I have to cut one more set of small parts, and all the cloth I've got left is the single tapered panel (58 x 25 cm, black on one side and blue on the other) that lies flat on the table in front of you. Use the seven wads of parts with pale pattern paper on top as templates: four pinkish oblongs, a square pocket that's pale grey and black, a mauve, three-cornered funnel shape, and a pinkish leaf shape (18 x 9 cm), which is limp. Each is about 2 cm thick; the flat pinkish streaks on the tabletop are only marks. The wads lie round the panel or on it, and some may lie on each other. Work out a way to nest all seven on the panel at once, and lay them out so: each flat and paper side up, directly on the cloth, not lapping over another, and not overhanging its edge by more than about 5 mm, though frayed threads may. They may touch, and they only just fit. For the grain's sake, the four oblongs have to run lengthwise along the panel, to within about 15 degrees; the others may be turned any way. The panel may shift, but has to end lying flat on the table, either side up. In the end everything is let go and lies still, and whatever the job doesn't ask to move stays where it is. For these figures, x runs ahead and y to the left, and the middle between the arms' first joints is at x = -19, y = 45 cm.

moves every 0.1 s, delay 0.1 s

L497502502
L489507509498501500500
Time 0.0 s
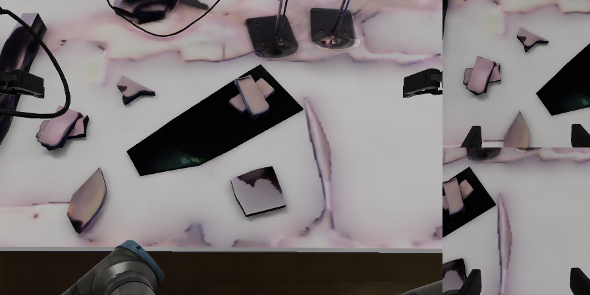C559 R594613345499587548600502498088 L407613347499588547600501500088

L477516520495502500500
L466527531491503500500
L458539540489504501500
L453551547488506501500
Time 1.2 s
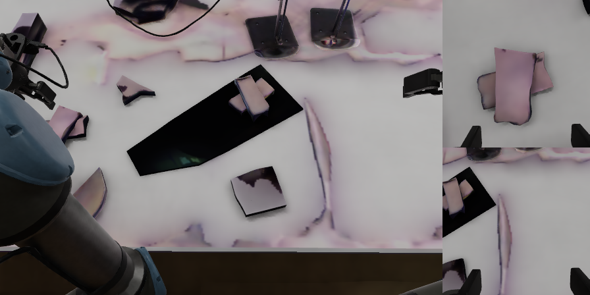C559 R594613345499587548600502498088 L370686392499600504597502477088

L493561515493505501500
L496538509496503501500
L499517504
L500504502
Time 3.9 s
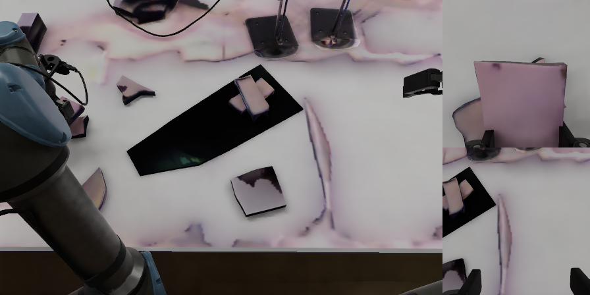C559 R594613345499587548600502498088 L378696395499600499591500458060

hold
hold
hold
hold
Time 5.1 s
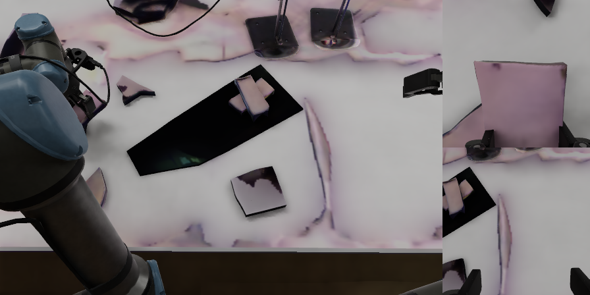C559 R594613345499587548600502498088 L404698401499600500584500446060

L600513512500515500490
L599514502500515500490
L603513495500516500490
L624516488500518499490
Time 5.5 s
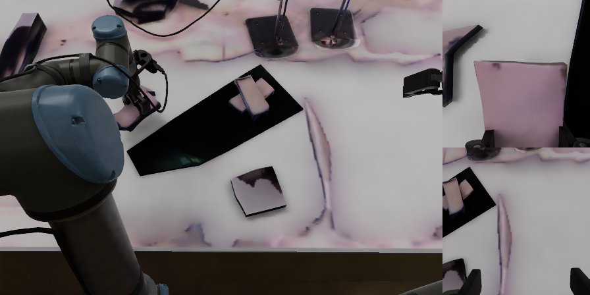C559 R594613345499587548600502498088 L452704402499600500568500427060

L579511488500511499490
L536505494500505499490
L509503498
hold
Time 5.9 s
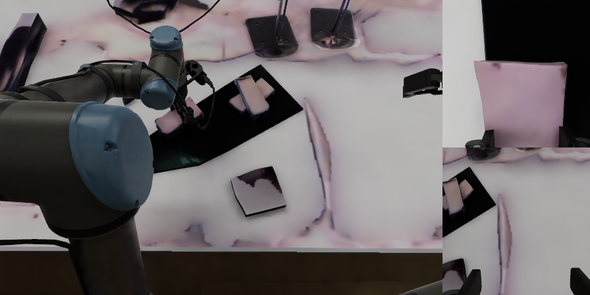C559 R594613345499587548600502498088 L466705399500600500563500422060

hold
hold
hold
hold
hold
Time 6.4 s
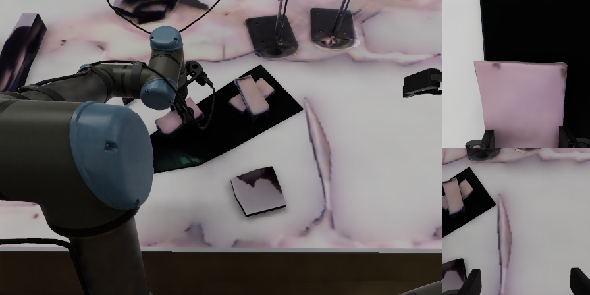C559 R594613345499587548600502498088 L466706399500600500563500422060

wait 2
L500506501
L500512501
L500512500
L500513499
L500514499
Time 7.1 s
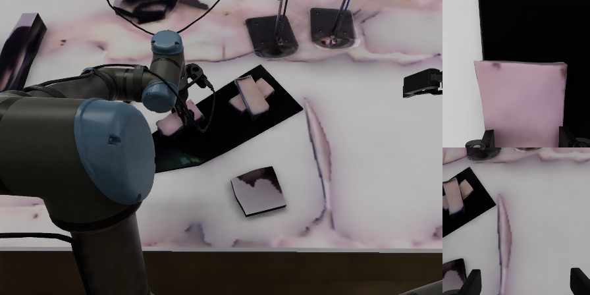C559 R594613345499587548600502498088 L466709399500600500563500422060

L500514499
L500511499
L500509499
L500507499500500500514
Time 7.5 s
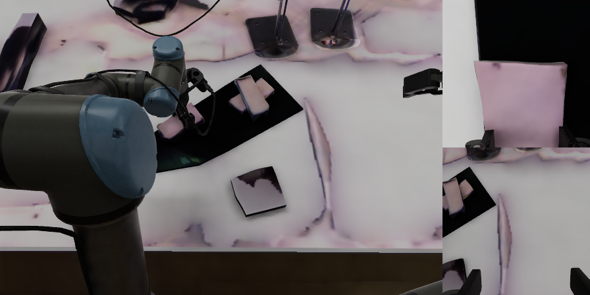C559 R594613345499587548600502498088 L466714399500600500563500422060

L500503499500500500509
L500501499500500500509
L499499499
L499482499
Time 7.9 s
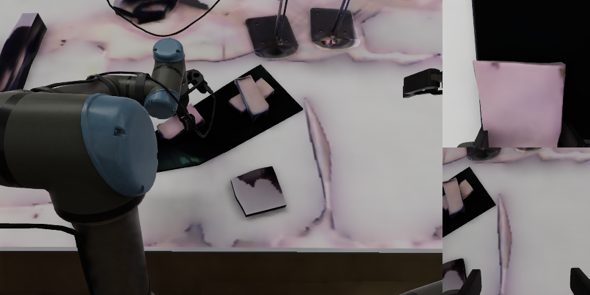C559 R594613345499587548600502498088 L466714399500600500563500422069

L500465500
L489451488500492500519
L479451474500483500519
L481469477500485500517
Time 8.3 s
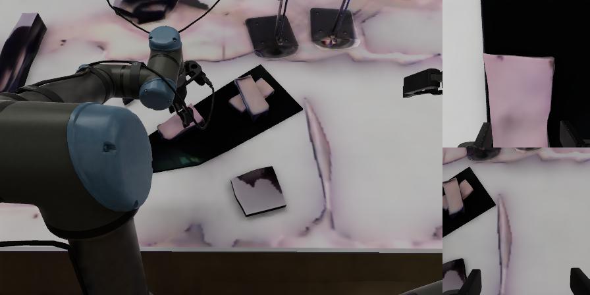C559 R594613345499587548600502498088 L463701395500600499569499428082

L492486491500493500505
hold
hold
hold
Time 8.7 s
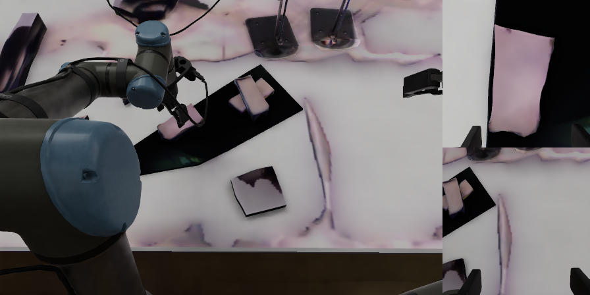C559 R594613345499587548600502498088 L461697392500600500573499432087

hold
L492499497
L471496487500496500500
L443493471501492500500
L419490453501488501500
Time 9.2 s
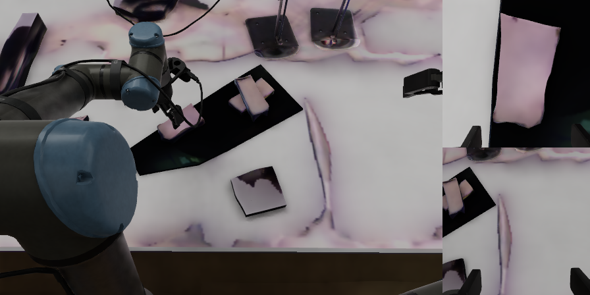C559 R594613345499587548600502498088 L451696388500600499577499436087

L408492435501485501500
L407496419500483500500
L416502407500481500500
L431508401500481500500
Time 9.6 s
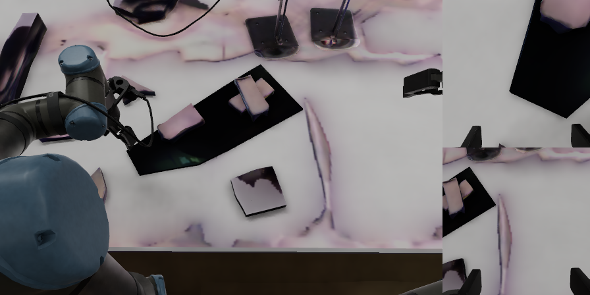C559 R594613345499587548600502498088 L414696357500600500590500456087

L449515402500482500500
L466519410500484500500
L481521425500486500500
L491518445501489501500
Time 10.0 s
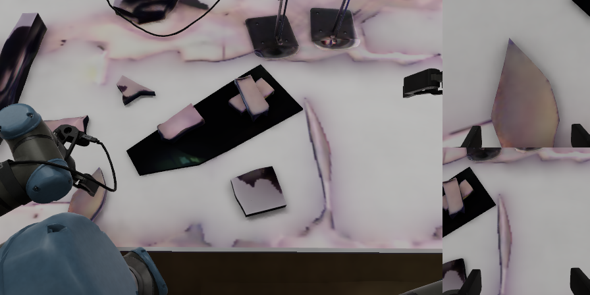C559 R594613345499587548600502498088 L401702327500600500597499475087

L496513466500493501500
L498506485500497500500
L500502496
hold
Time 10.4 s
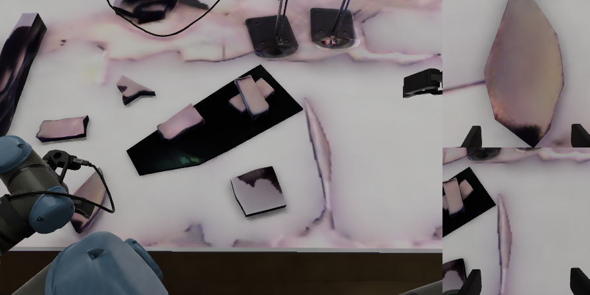C559 R594613345499587548600502498088 L400705321500600500598500479087

hold
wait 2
L500506500
L499512500
L499516500
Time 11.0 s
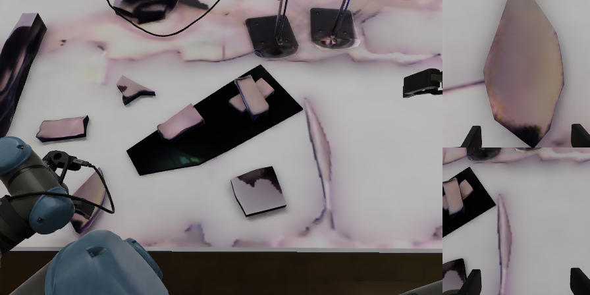C559 R594613345499587548600502498088 L400707321500600500598500479087

L499516499
L500510499
L500511499
L500512500
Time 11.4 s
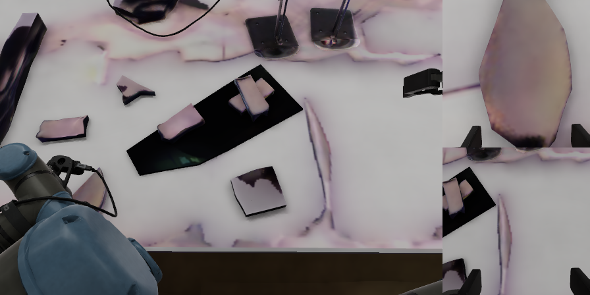C559 R594613345499587548600502498088 L400711320500600500598500479087

L500516500
L500513500
L500510500
L500506500500500500460
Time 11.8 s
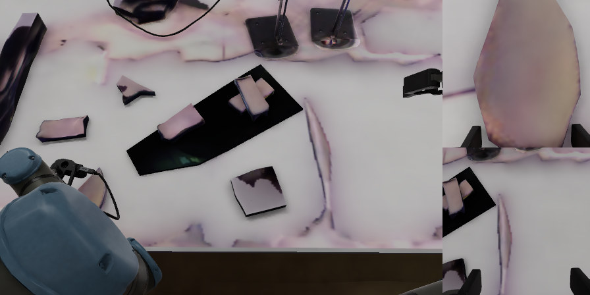C559 R594613345499587548600502498088 L400716320500600500598500479087

L500503500500500500460
L500501500500500500460
L500500500500500500460
L501476507500500500460
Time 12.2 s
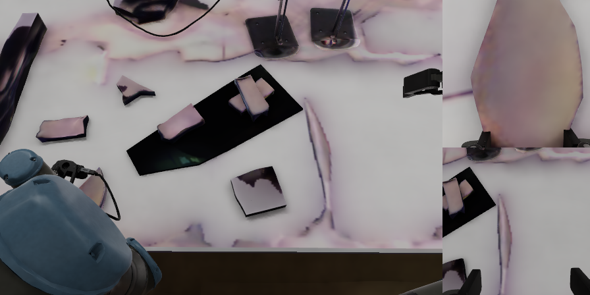C559 R594613345499587548600502498088 L400717320500600500598500479065

L501453515500500500460
L499435522501500501460
L500437521
L513442523500509501490
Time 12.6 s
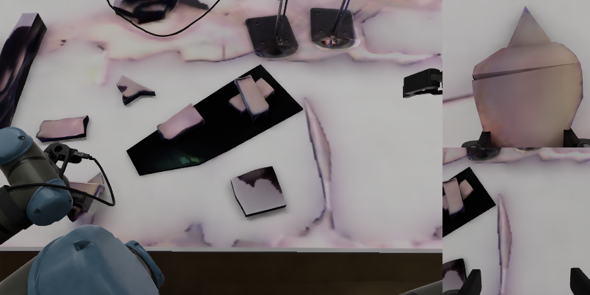C559 R594613345499587548600502498088 L400698326500600500598500479065

L527448526500517500490
L523470517500515500490
L509487507500506500490
L500500500
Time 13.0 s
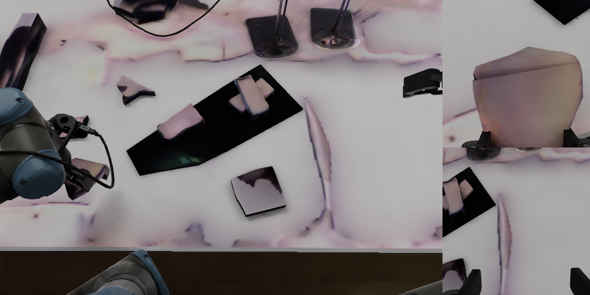C559 R594613345499587548600502498088 L408685332500600500594500465065

hold
hold
hold
hold
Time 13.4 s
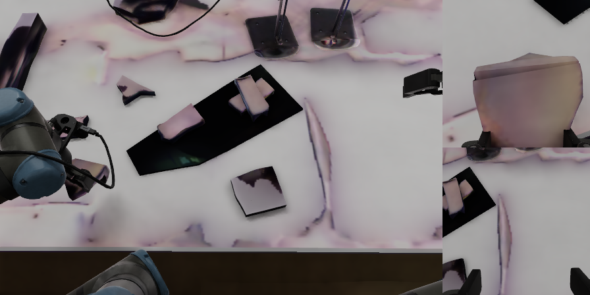C559 R594613345499587548600502498088 L408685332500600500594500465065

hold
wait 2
L502499503500503500490
L508498512500511500490
L517496526500523500490
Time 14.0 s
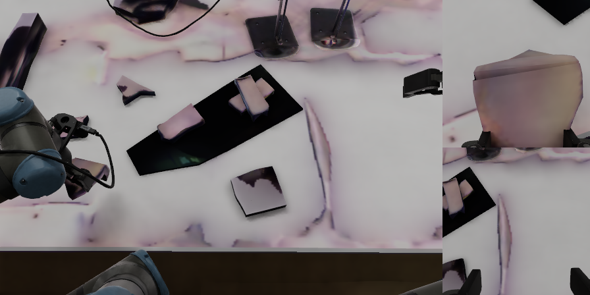C559 R594613345499587548600502498088 L408684334500600500592500461065

L528495538500534500490
L539495547500543500490
L551498552500549500490
L562500554500553499490
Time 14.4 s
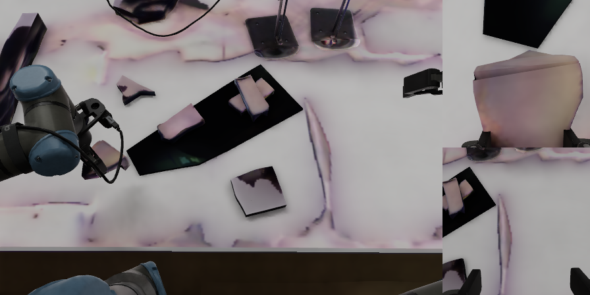C559 R594613345499587548600502498088 L422683349500600500561500421065

L572504551500554499490
L577506546500552500490
L577509538500548500490
L570509528500541500490
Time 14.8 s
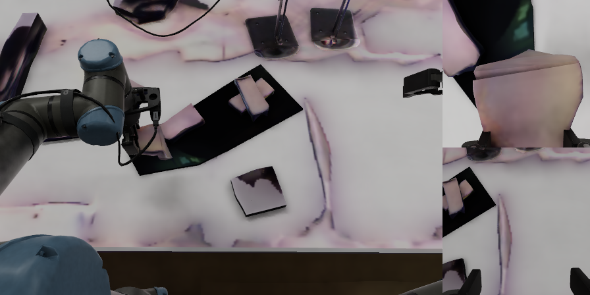C559 R594613345499587548600502498088 L452685367500600500493500400065

L557509519500532500490
L537506511500520500490
L516503504500509500490
L504501501
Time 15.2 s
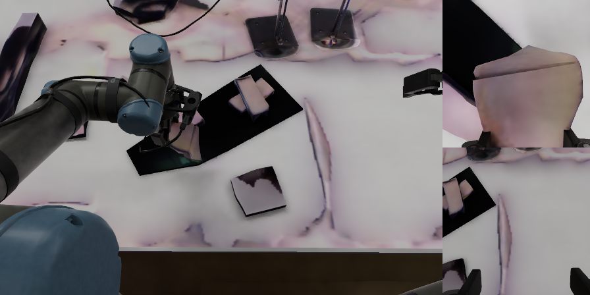C559 R594613345499587548600502498088 L465687371500600500470500405065

hold
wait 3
L500506499
L500512499
L500517499
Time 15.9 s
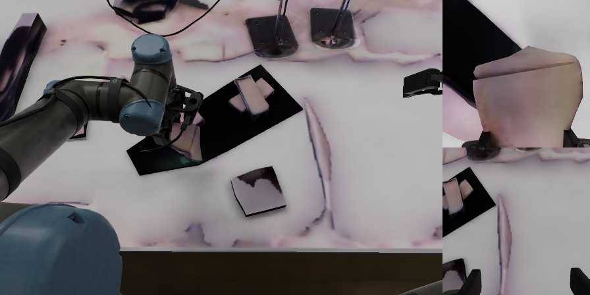C559 R594613345499587548600502498088 L465689371500600500469500405065

L500517500
L494513500
L489508501
L487504501
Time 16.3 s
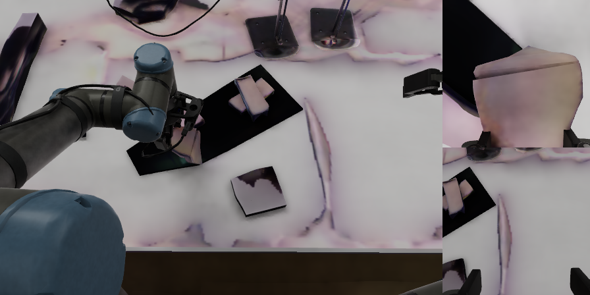C559 R594613345499587548600502498088 L463693371500600500469500405065

L487503501
L486503501
L484502502
L484502502
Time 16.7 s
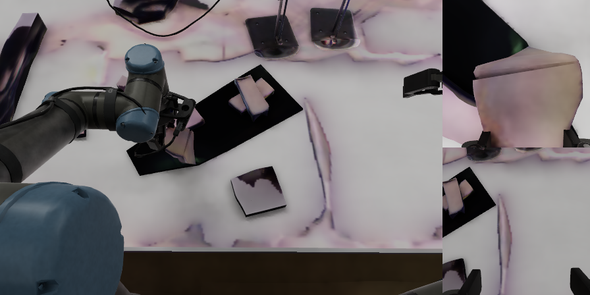C559 R594613345499587548600502498088 L459694372500600500469500405065

L483502501
L483502501
L483501502
L485501502
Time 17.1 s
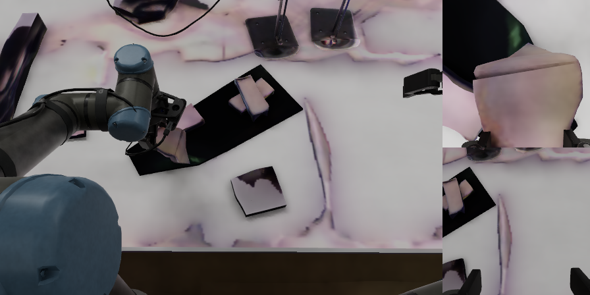C559 R594613345499587548600502498088 L453695373500600500469500405065

L486504501
L487507501
L487510501
L487510501
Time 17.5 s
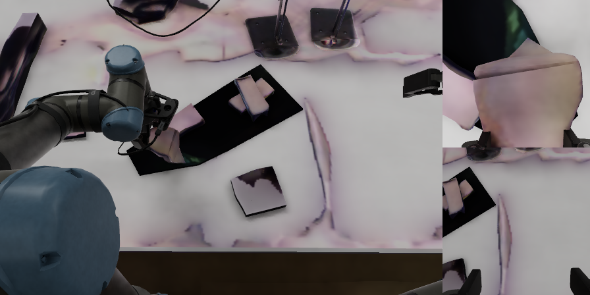C559 R594613345499587548600502498088 L448697374500600500469500405065

L486510501
L486510501
L486511501
L488510501
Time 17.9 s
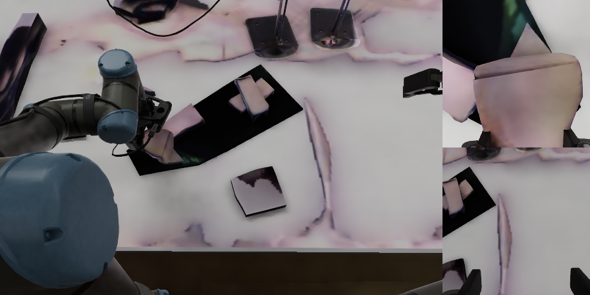C559 R594613345499587548600502498088 L442701374500600500469500405065

L490511501
L492513501
L493516500
L493516500
